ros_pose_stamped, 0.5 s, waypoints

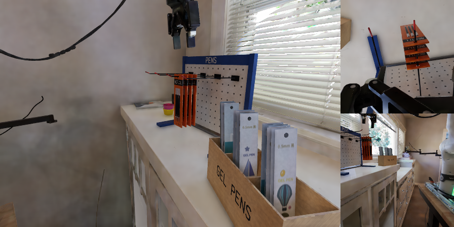R 576 -77 307, 10 -4 -99, 37 93 0, 88. Camera 163 -463 272, 66 70 -27, 73 -68 0
pose: {position: {x: 0.5764, y: -0.0773, z: 0.3070}, orientation: {x: 0.188, y: 0.981, z: -0.009, w: 0.054}}
gripper: {position: 0.0880}

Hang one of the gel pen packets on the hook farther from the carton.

pose: {position: {x: 0.5361, y: -0.1643, z: 0.2896}, orientation: {x: 0.246, y: 0.959, z: -0.043, w: 0.132}}
